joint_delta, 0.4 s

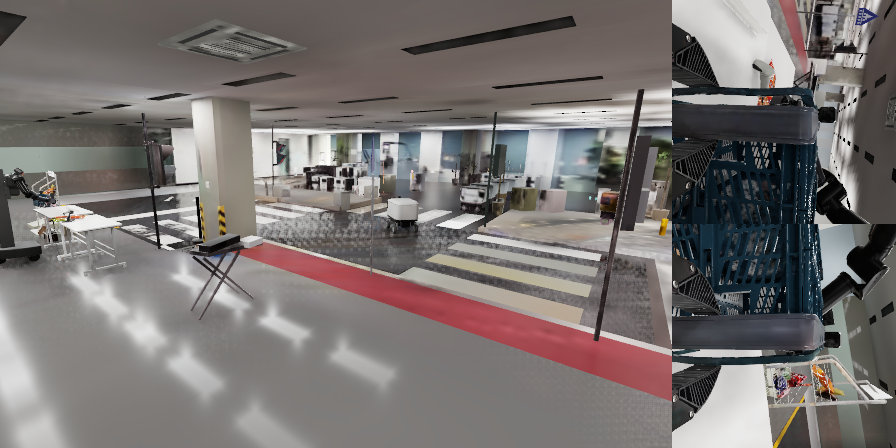R joints -16 -44 37 -81 -41 -11 70, 366 -87 206, -4 99 -12, 99 2 -14, 46. L joints -59 58 -115 -65 88 -49 -75, 365 208 207, 0 -99 -11, -99 -2 14, 46. Camera -1186 -7449 1100, 77 60 -22, 62 -79 0

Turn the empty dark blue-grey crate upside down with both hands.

R502529502543373637530454 L543475545529638682387454
